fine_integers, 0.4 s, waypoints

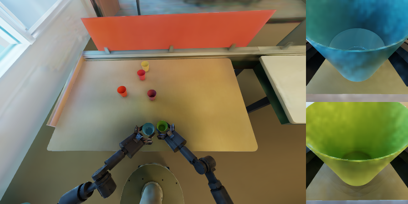R 570 -66 57, 68 54 -50, 62 -78 0, 67. L 529 15 134, 65 -56 -51, -65 -76 0, 67. Base. Camera 394 -38 836, 43 5 -90, 4 -100 -4
57048,-6562,5675,-23275,-8125,-13536,6749,52927,1512,13389,23118,-8565,13177,6684,0,0,0

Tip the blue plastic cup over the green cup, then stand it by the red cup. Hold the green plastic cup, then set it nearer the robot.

52805,-4438,5600,-23424,-7970,-13448,6200,55300,-1156,18180,23368,-7988,13543,6090,1,-1,-8
